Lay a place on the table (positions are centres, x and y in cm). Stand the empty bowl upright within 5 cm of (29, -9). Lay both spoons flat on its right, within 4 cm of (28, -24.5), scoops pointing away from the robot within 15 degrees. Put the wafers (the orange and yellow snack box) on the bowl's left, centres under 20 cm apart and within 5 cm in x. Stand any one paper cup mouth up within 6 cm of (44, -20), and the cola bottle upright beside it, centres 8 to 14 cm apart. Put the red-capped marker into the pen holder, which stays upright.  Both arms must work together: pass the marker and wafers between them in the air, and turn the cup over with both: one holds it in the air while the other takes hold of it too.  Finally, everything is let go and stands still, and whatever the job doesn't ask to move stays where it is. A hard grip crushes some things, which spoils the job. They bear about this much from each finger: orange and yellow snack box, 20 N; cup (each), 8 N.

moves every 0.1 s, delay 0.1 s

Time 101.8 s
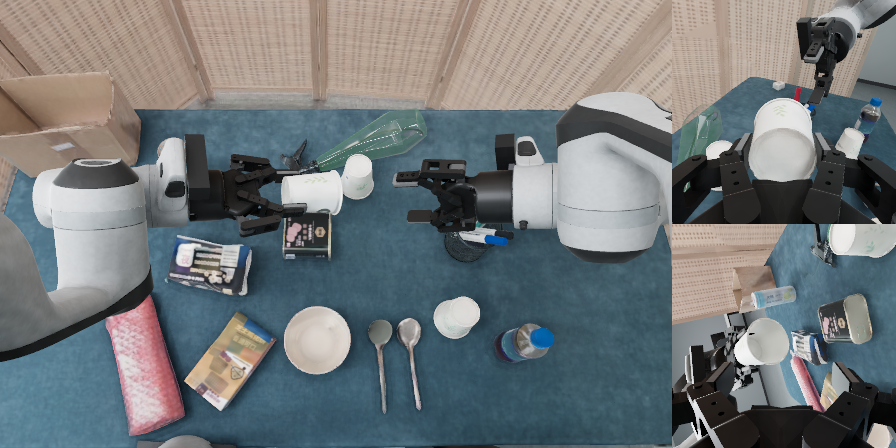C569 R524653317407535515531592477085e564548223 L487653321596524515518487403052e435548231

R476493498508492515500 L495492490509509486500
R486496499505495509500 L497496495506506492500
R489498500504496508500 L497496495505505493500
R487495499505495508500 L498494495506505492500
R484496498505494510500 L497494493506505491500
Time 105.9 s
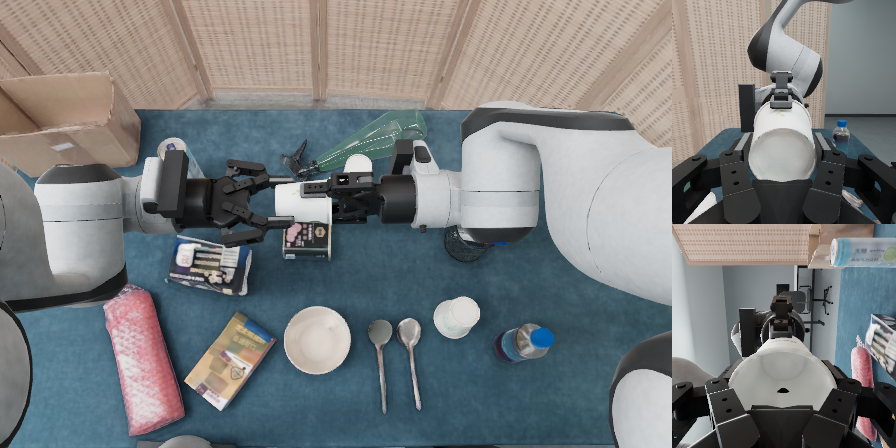C569 R489650316400500499500600500064e562555245 L485649316600500502502499400052e435553246

hold
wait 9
L501500500500500500518
L501500500500500500518
L500500500500500500515
L499500500501499500506
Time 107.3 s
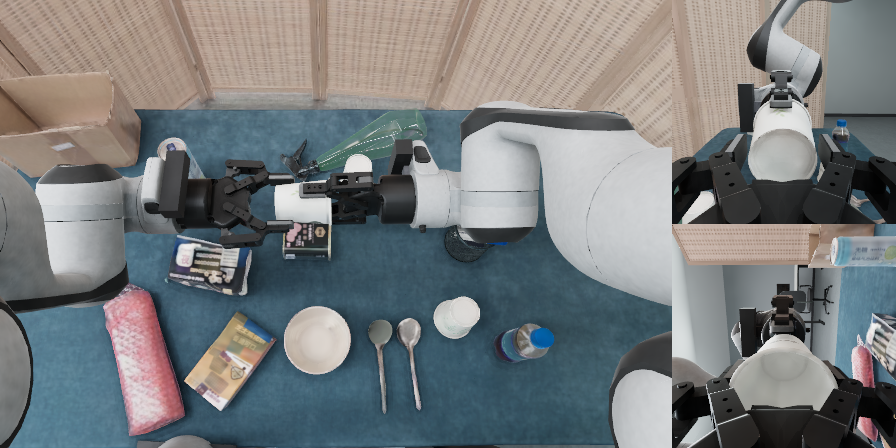C569 R489650316400500499500600499064e562555245 L486649316600500502502499400070e435552246

hold
hold
hold
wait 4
L489500500
L478500500
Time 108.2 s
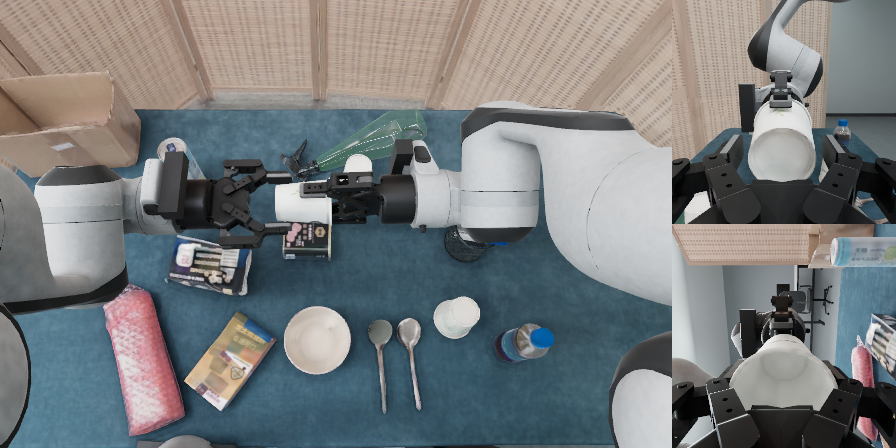C569 R489650316400500499500600499064e562555244 L485649316600501503503500400070e434552245

R509504499500500496500 L469499498499501501500
R519507498499501492500 L470500498499501502500
R520511496498502486500 L473500497500501507500
R514514493497503483500 L473499496500501510500
R507518492497503481500 L472496494499500515500
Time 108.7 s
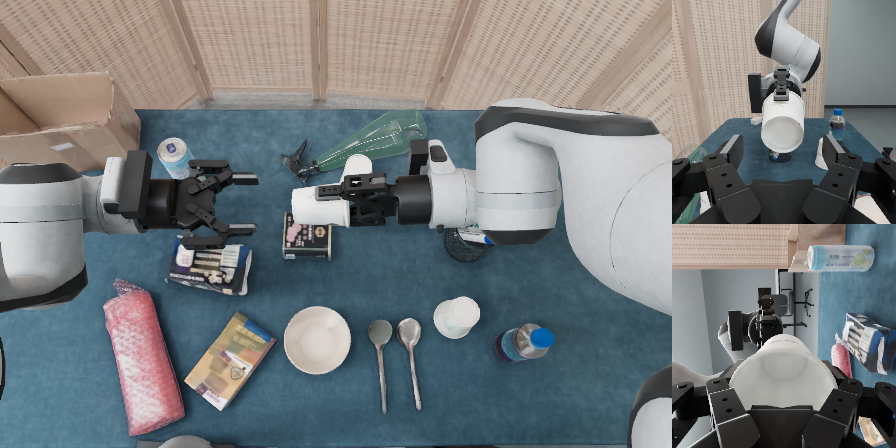C569 R497655315402518502518598496064e562552238 L470650316599510502502500400070e431551241

R507518492497503481500 L472497493499500516500
R510518493497503481500 L473499492499500517500
R510517493497503481500 L473499492499500517500
R509517493497503481500 L472499493499500518500
R510518493497503481500 L473498492499500518500
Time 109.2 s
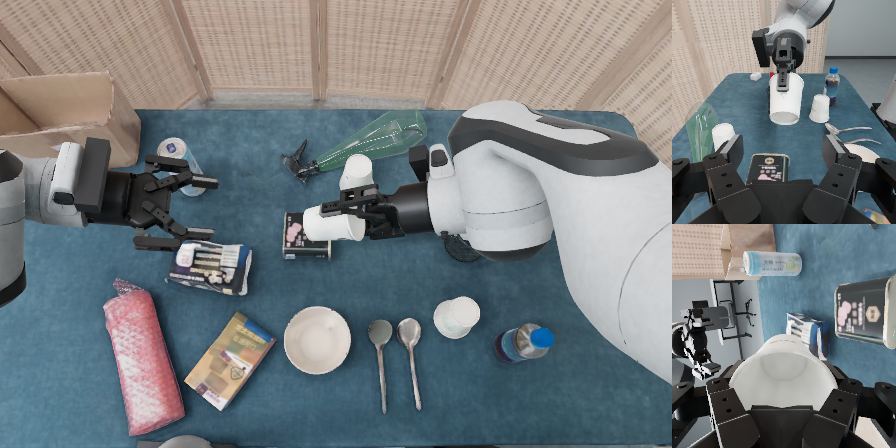C569 R501664312414550505549586489064e559549226 L455648313592540503503500400070e428548224

R510518493497503481500 L474499492499500517500
R510518493498503481500 L475500492499500516500
R510518492498503481500 L486500495499501509500
R511518492497503481500 L496501498500501503500
R511518493496503481500 L502503499
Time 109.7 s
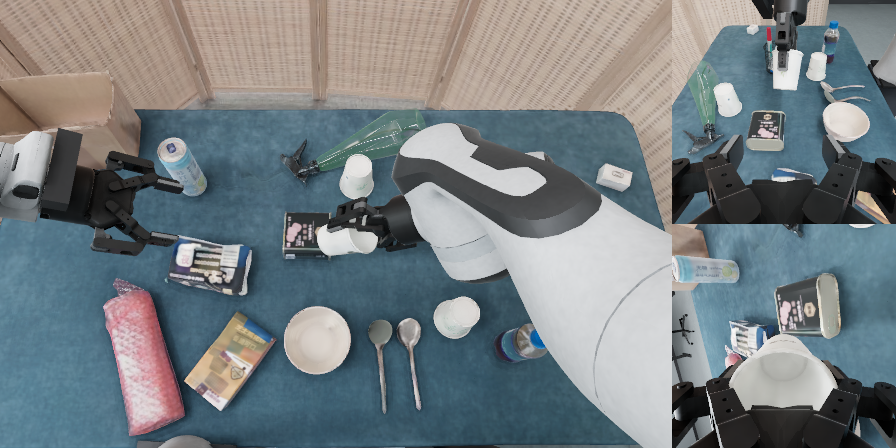C569 R507673309436577507575564482064e556547220 L445647310582558502502500400070e428547213

R511517494497503481500
R511517494497503481500
R512518493497503480500
R512518493497503480500
R512518494497504481500
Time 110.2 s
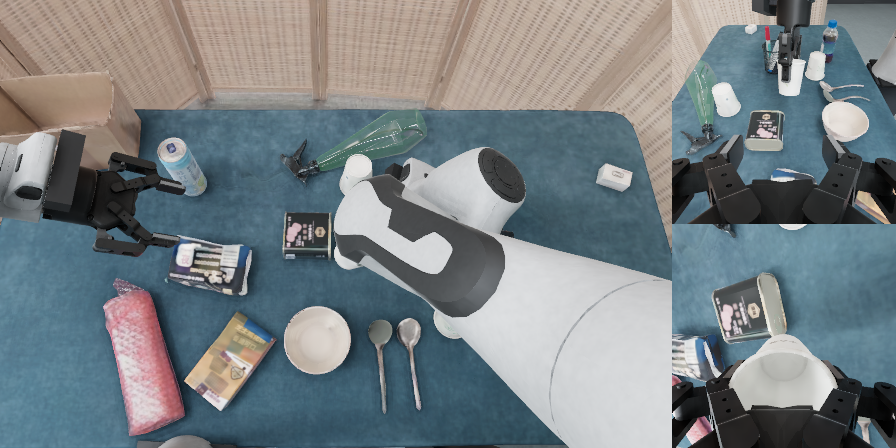C569 R513683306469595505591531473064e554548221 L445648310582558502502500400070e428547213

R512518494497504481500
R513518495497503480500
R511519496498502482500
R509520497498502485500
R505513500499502493500
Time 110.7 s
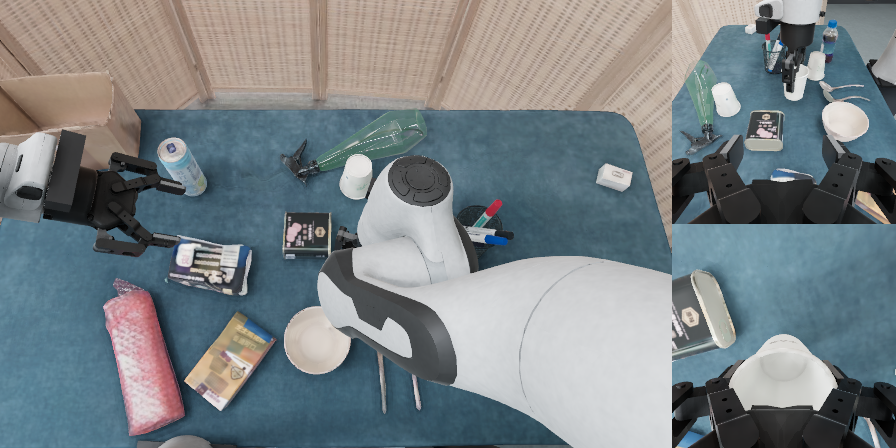C569 R518691303497600501595504468064e553549226 L445648310582558502502500400070e428547213

R502510501499501497500
R501509500500500498500
R501509498
R500509500
R501508501
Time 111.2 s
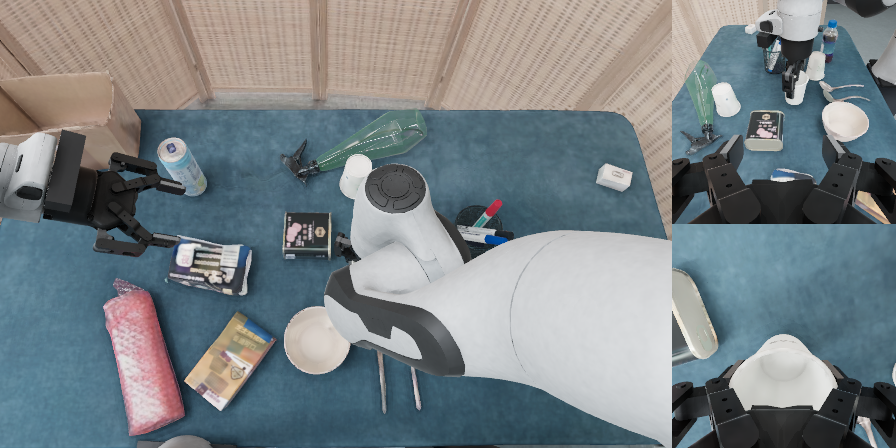C569 R518696303500600501595500467064e554550232 L445648310582558502502500400070e428547213

R500509500
R499507500
R499505501
R500506500
R500508500
